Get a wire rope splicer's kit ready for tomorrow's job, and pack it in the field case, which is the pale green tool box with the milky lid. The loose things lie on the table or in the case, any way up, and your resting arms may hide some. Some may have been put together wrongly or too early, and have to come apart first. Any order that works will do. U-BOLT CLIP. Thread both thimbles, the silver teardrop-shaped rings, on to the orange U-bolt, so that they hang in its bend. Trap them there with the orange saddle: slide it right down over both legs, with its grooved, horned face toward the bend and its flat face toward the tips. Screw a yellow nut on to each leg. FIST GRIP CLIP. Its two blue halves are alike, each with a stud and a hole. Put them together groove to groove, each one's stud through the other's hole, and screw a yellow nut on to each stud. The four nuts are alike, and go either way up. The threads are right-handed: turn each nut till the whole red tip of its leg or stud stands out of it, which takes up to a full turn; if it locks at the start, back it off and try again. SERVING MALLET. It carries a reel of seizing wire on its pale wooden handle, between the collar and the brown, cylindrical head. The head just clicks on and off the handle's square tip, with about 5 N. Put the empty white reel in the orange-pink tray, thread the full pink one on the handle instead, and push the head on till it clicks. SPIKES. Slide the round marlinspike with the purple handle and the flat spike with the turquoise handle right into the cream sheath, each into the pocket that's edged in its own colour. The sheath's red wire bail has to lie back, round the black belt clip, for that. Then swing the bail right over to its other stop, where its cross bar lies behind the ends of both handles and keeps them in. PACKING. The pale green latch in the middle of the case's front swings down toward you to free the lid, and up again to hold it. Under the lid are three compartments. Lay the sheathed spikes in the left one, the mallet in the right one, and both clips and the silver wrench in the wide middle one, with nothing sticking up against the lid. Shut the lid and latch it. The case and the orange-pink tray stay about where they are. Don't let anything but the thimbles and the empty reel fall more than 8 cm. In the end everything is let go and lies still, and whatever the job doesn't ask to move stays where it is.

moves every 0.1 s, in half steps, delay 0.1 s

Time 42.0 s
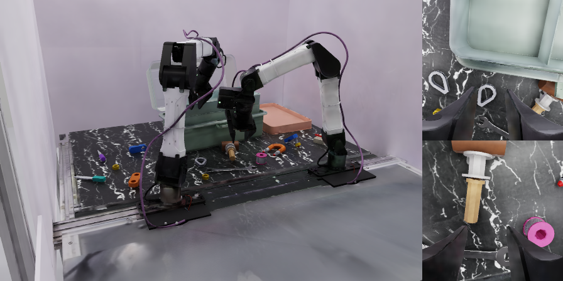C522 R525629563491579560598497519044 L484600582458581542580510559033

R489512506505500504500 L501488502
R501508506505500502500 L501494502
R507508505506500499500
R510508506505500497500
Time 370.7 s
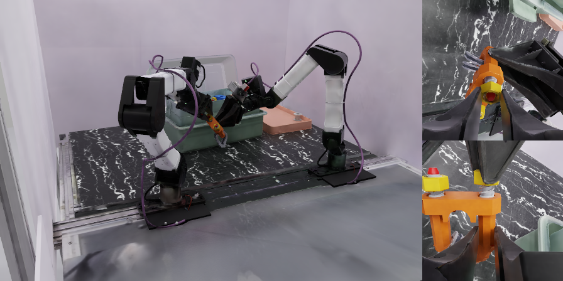C522 R502610558417515447446456572017 L496601551515568572535428560022

R501504506 L498534505498510522490
R501504506 L504530507519560565490
R500502504 L507526505532590590490
L508522502538606602490
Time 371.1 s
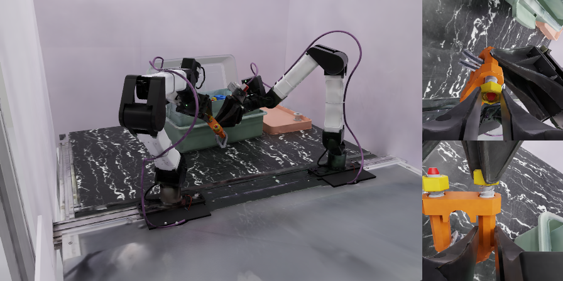C522 R502611559416517448447457573017 L497602553516566574549430552022

R499494498 L508518498543610606490
R498492496 L509516495543612606490
R500492496 L509516495543614606490
R499490494503496505490 L510518493541614607490
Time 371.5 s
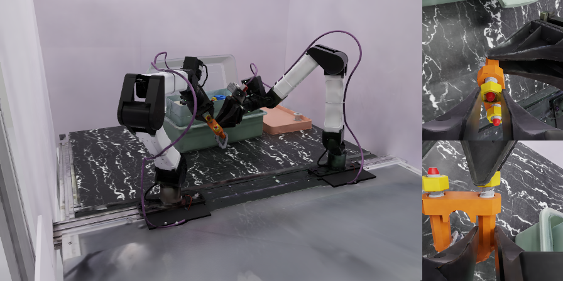C522 R502611559416517449447458574017 L498602553524558578592460502022

R499492494503496505490 L511518492541614607490
R499492494503496505490 L510522488541614607490
R499492494 L508524485538614606490
R499492494 L509524484540614605490
